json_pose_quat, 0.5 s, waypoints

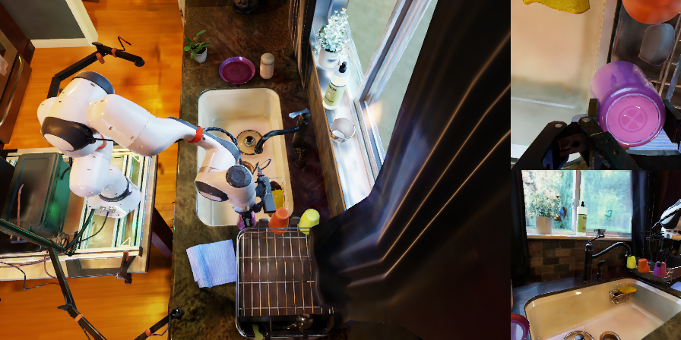R 520 -153 136, 6 0 -100, 18 -98 1, 60. Camera 522 -549 1284, 3 45 -89, 100 -3 2
{"arm": {"position": [0.520, -0.153, 0.136], "rotation": [0.002, 0.995, 0.092, 0.031], "gripper": 0.060}}

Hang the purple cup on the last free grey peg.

{"arm": {"position": [0.520, -0.153, 0.137], "gripper": 0.074}}
